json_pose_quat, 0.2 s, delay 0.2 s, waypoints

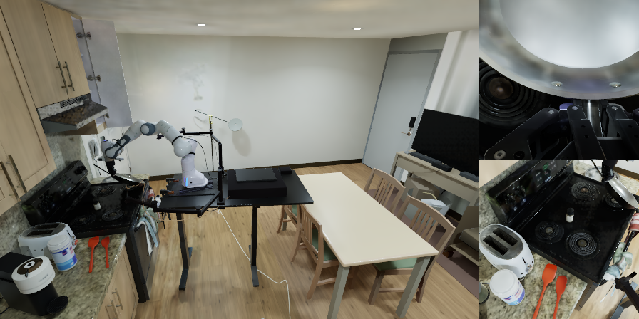R 712 -142 235, -1 1 -100, -75 66 1, 20. Camera -328 1776 1212, -6 -91 -40, -100 6 0
{"arm": {"position": [0.712, -0.142, 0.235], "rotation": [0.000, -0.412, 0.911, 0.008], "gripper": 0.020}}

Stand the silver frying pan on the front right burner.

{"arm": {"position": [0.733, -0.123, 0.165], "rotation": [0.002, -0.417, 0.909, -0.001], "gripper": 0.000}}
